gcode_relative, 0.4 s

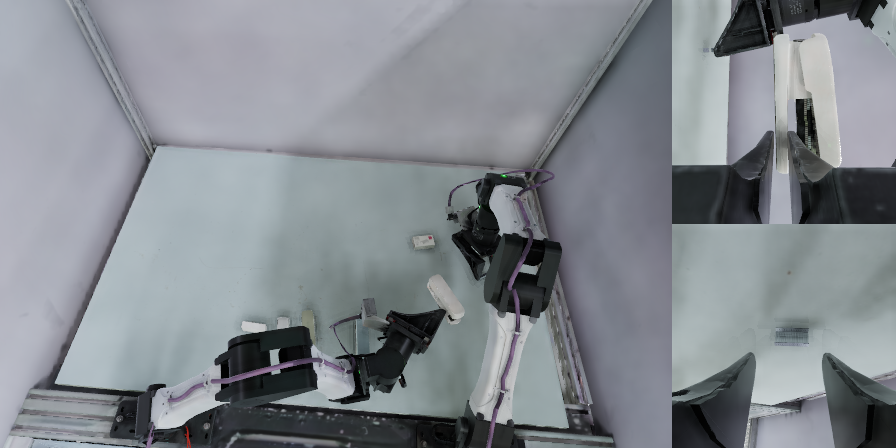R 398 -386 31, -18 -6 -98, 49 -87 -4, 50. L 240 -239 113, 88 -48 1, -1 1 100, 9. Camera -84 -28 938, 54 2 -84, 7 -100 2

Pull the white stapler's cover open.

T1 G91 G1 X0.3 Y10.9 Z42.9 A0.9 B-7.2 C-2.6 S50.4
T2 G91 G1 X0.0 Y0.0 Z0.0 A0.0 B0.0 C0.0 S0.0
